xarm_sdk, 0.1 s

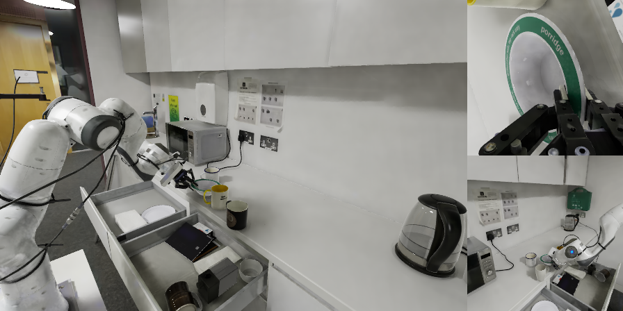R 675 162 47, 62 -37 -69, -59 35 -72, 16. Camera 82 -775 580, 64 70 -31, 74 -67 2
arm.set_servo_cartesian([674.5, 161.9, 47.1, -133.7, 0.1, -120.5])
arm.set_gripper_position(159)

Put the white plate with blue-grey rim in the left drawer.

arm.set_servo_cartesian([670.8, 162.0, 86.9, -133.8, 0.0, -120.1])
arm.set_gripper_position(0)
